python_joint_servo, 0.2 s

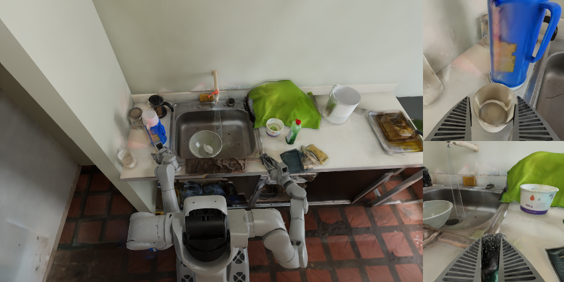R joints -75 -22 23 -93 16 -5 37, 515 -394 23, 89 27 -37, 30 -95 1, 30. L joints 49 -13 -1 -121 -20 67 49, 586 295 85, 65 38 -66, 49 -87 -1, 80. Camera -199 -24 1342, 56 -1 -83, -5 -100 -2
right.servo_j([-1.306, -0.385, 0.396, -1.626, 0.277, -0.082, 0.650])
right.gripper.move(0.030)
left.servo_j([0.859, -0.221, -0.026, -2.120, -0.355, 1.167, 0.862])
left.gripper.move(0.080)

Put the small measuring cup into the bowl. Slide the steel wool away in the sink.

right.servo_j([-1.343, -0.358, 0.402, -1.672, 0.273, -0.100, 0.610])
right.gripper.move(0.027)
left.servo_j([0.838, -0.229, 0.020, -2.092, -0.358, 1.183, 0.860])
left.gripper.move(0.076)
